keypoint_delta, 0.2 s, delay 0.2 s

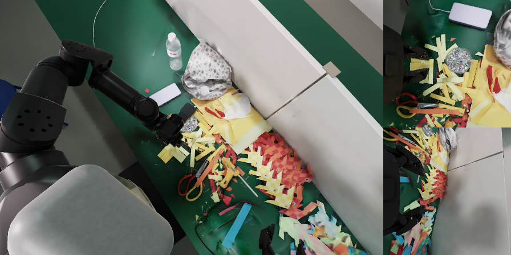R 307 699 -175, 50 58 64, 79 1 -62, 92. L -78 893 152, 0 100 0, 78 0 -63, 25. Camera 940, 0 97 24, 100 0 0

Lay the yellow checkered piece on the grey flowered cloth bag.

L471502490495500500503501496
